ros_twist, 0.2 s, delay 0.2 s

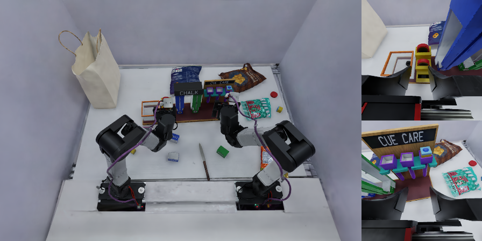R 383 -174 113, 96 -10 -25, -11 -99 -2, 62. L 380 122 89, 98 9 -19, 8 -100 -6, 48. Camera -171 40 954, 49 0 -87, -1 -100 0

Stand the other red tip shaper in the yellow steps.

right_twist: {linear: {x: 0.002, y: -0.115, z: 0.002}, angular: {x: 0.06, y: 0.17, z: -0.38}}
right_gripper: {position: 0.062}
left_twist: {linear: {x: -0.003, y: 0.000, z: 0.004}, angular: {x: -0.01, y: 0.02, z: 0.00}}
left_gripper: {position: 0.048}
